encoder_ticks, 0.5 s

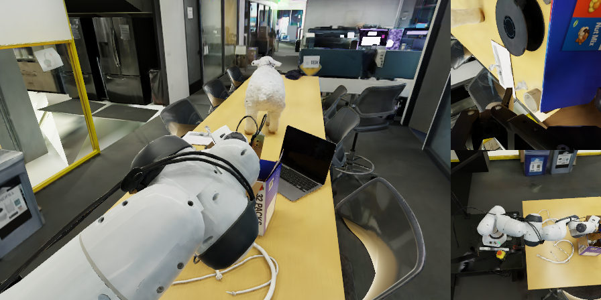R joints -34 65 42 -78 -32 181 -93, 902 0 208, 79 27 -55, -58 3 -81, 88. Camera -7 -272 706, 85 27 -44, 30 -95 -1
1666,2785,2531,1160,1680,4113,989,88

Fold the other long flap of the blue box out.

1661,2807,2543,1181,1680,4122,972,88
